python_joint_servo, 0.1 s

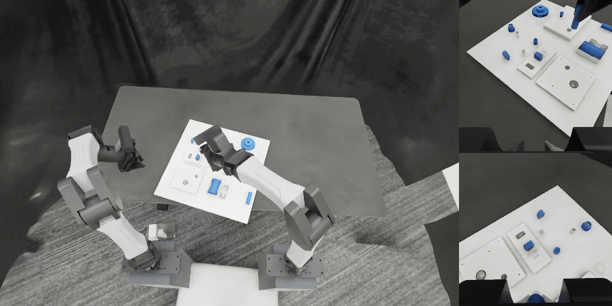R joints 42 100 75 -21 2 2, 338 47 117, 54 43 -72, 63 -78 0, 13. L joints 29 107 84 -75 49 100, 332 322 107, 29 -70 -65, -92 -39 1, 26. Camera -92 -14 961, 49 0 -87, 2 -100 1
right.servo_j([0.737, 1.746, 1.312, -0.375, 0.038, 0.041])
right.gripper.move(0.013)
left.servo_j([0.514, 1.869, 1.467, -1.301, 0.856, 1.738])
left.gripper.move(0.026)

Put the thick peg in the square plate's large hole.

right.servo_j([0.812, 1.873, 1.507, -0.576, 0.039, 0.032])
right.gripper.move(0.000)
left.gripper.move(0.025)
